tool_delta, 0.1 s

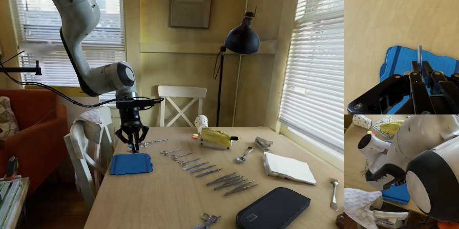R -129 354 749, 22 89 -41, -90 1 -44, 8. Camera 432, 1 27 96, 100 -3 0

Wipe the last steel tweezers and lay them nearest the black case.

R498500500497501502492
